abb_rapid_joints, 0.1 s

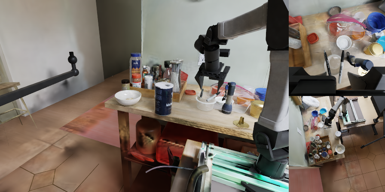R joints -23 97 83 -58 24 49, 308 -175 117, 10 -49 -87, -97 -23 2, 73. Camera -39 482 363, 73 -57 -38, -62 -79 0
MoveAbsJ [-23.3,97.3,83.3,-58.1,24.1,49.2], vmax, fine, tool0;
g_MoveTo 73.3;

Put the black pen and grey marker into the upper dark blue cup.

MoveAbsJ [-24.9,100.6,82.5,-55.1,19.3,45.9], vmax, fine, tool0;
g_MoveTo 73.7;
